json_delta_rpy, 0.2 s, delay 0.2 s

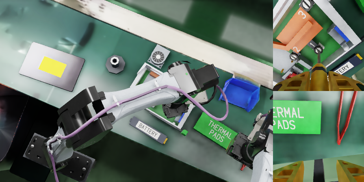R 220 -262 102, 0 0 -100, -14 -99 0, 36. L 276 -23 90, -3 1 -100, -81 -59 2, 19. Camera 57 -7 1064, 22 9 -97, 39 -92 0

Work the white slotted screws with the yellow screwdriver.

{"left": {"position": {"x": -0.2, "y": 0.5, "z": 0.0}, "rotation": {"roll": 0.1, "pitch": -0.1, "yaw": 14.2}, "grip": 0.05}}
